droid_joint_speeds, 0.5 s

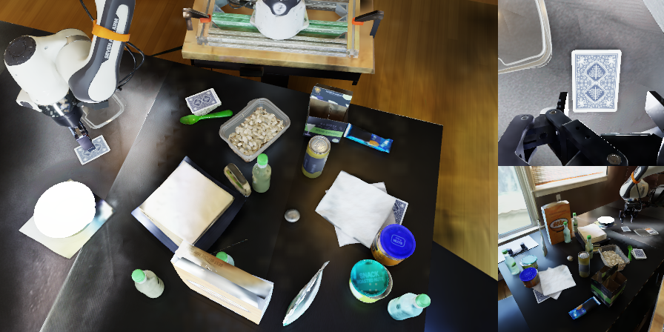R joints -48 46 1 -93 -1 139 5, 469 -501 70, 0 0 -100, 78 63 0, 79. Camera 970 6 1001, -44 -5 -89, -10 99 0

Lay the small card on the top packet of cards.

[0.00, 0.26, 0.00, 0.16, 0.00, 0.10, -0.01, 0.11]
